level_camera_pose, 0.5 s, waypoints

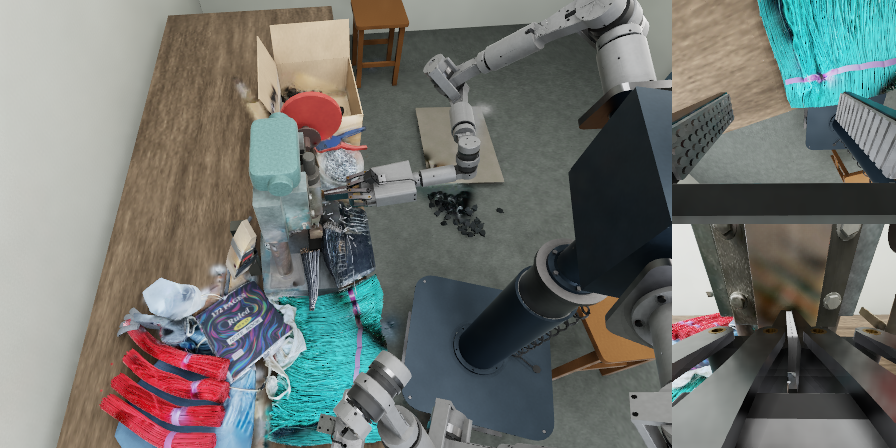R -19 737 548, -98 16 -9, -9 1 100, 0. L 21 810 45, 2 100 1, 25 -1 97, 81. Camera 950, -1 85 53, 100 1 0
R495684387402516491491501600000 L505702261502600501525499597081

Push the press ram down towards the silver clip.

R495683387402518490490501600000
